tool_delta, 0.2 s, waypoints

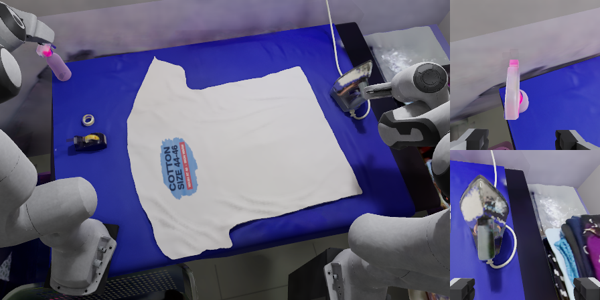R 536 908 633, 21 86 47, 97 -25 2, 78. L -593 908 804, 9 94 33, 99 -4 -15, 54. Camera 1154, 2 90 43, 100 -2 0

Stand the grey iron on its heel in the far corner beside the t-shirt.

R504486524511512498500 L500500501501500500501
